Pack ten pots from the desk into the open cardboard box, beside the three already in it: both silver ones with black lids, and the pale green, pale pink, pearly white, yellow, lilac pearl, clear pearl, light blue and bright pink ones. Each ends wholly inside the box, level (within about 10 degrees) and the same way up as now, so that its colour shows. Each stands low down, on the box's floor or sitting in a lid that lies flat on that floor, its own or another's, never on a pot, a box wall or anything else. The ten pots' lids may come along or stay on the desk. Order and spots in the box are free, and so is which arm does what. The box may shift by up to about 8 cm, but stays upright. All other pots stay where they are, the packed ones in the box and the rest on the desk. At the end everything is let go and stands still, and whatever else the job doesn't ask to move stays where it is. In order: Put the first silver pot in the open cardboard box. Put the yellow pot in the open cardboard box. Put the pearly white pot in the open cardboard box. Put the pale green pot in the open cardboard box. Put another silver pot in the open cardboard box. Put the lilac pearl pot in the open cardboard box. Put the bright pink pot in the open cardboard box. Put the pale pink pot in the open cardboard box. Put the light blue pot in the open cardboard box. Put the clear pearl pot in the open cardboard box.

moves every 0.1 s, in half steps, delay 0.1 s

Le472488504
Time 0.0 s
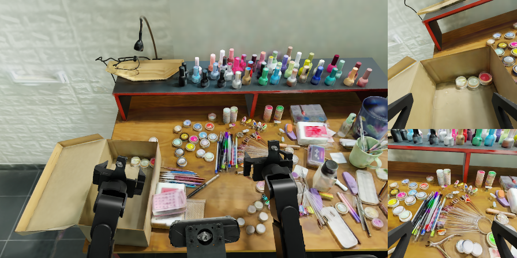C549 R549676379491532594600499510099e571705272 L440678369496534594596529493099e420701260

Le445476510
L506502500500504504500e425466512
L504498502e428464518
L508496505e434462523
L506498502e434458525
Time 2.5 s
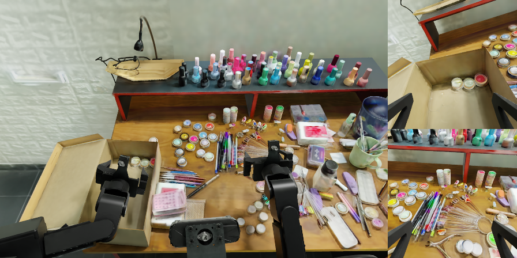C549 R549676379491532594600499510099e571705272 L442678370499534594596527492099e379648299

L486500499e516410572
L486498497500496506500e517420562
L490498497500498506500
L494504498
L492504497
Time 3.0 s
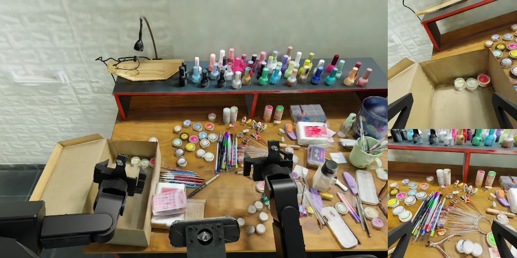C549 R549676379491532594600499510099e571705272 L441677370498534594596527492099e380636308

L490504499
L494506498
L498504500
L498508496
L498504500
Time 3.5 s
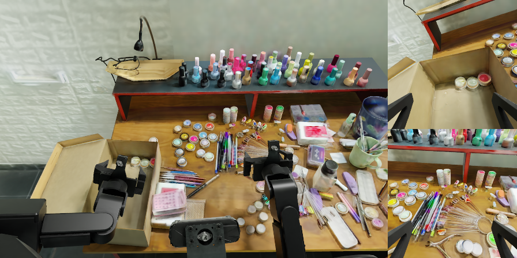C549 R549676379491532594600499510099e571705272 L440678369497534594596528493099e381634309

hold
hold
hold
hold
L511494509492498497460
